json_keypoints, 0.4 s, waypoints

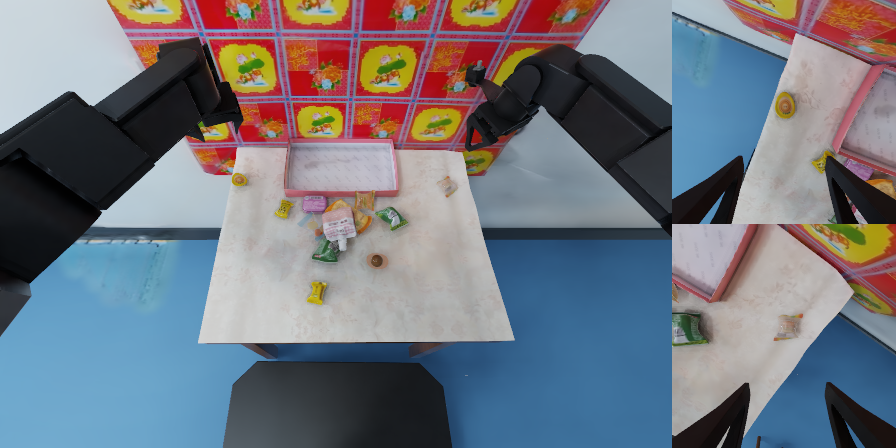R 676 -278 188, 15 9 -98, 56 -83 0, 58. L 686 261 185, 16 7 -98, 38 -93 0, 63. Base. Camera 221 23 631, 49 -1 -87, 1 -100 2
{"right": {"points": [658.4, -289.1, 306.0, 654.0, -245.5, 187.7, 697.7, -310.3, 188.0]}, "left": {"points": [667.0, 252.1, 303.4, 702.2, 222.0, 185.1, 670.7, 299.3, 185.5]}, "base": [0.0, 0.0, 0.000]}

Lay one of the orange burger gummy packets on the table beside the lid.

{"right": {"points": [660.2, -293.2, 300.0, 656.4, -249.1, 181.7, 699.3, -314.6, 181.9]}, "left": {"points": [667.9, 247.9, 295.6, 702.5, 218.3, 177.0, 670.5, 295.0, 177.6]}, "base": [-0.8, -0.5, 0.000]}
